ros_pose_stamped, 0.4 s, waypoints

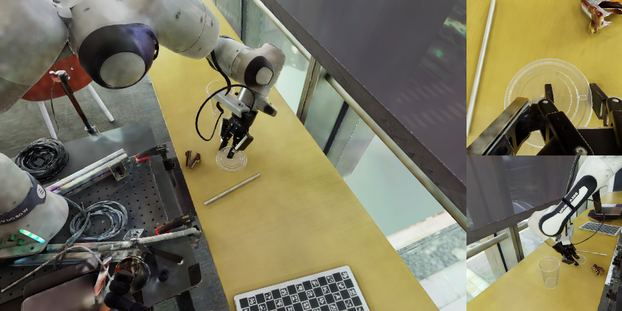R 533 77 19, -57 -33 -75, -28 94 -19, 44. Camera 356 -457 756, 21 56 -80, 94 -35 0
pose: {position: {x: 0.5334, y: 0.0769, z: 0.0185}, orientation: {x: 0.103, y: -0.931, z: 0.140, w: 0.323}}
gripper: {position: 0.0442}

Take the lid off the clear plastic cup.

pose: {position: {x: 0.5328, y: 0.0814, z: 0.0163}, orientation: {x: 0.097, y: -0.930, z: 0.136, w: 0.326}}
gripper: {position: 0.0592}
